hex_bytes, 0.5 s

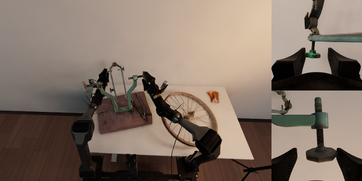R 44 646 540, -43 -20 88, 10 -98 -17, 75. L -229 748 679, 20 -20 96, 4 98 19, 44. Camera 1041, -2 82 57, 100 2 0

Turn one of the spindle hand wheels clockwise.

7CD8C69437F180B7FA42A79B75D93F8008057F391F
